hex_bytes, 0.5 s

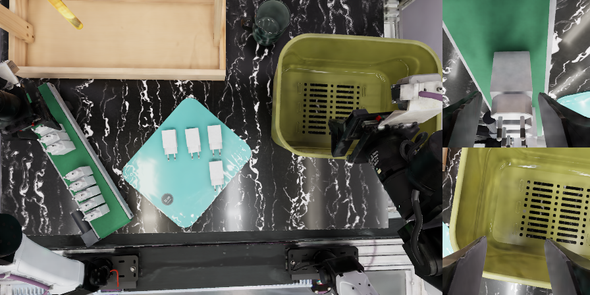R 253 459 55, -8 62 78, 99 0 10, 57. L -409 644 54, 3 100 -7, 91 0 42, 56. Camera 741, 4 100 1, 100 -4 0

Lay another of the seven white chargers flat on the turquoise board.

8008008008008008005BE8017FD80C800801800599
